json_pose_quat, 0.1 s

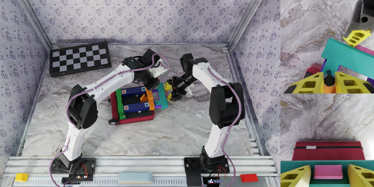R 324 -141 98, -10 55 -83, -99 -16 1, 45. L 360 -69 148, 27 -39 -88, -83 -56 -1, 11. Camera -170 -2 953, 50 0 -86, 0 -100 0
{"right": {"position": [0.324, -0.141, 0.098], "rotation": [0.188, -0.727, 0.620, 0.227], "gripper": 0.045}, "left": {"position": [0.360, -0.069, 0.148], "rotation": [0.113, 0.855, -0.457, 0.218], "gripper": 0.011}}

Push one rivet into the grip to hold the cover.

{"left": {"position": [0.360, -0.068, 0.146], "rotation": [0.117, 0.855, -0.455, 0.220], "gripper": 0.000}}
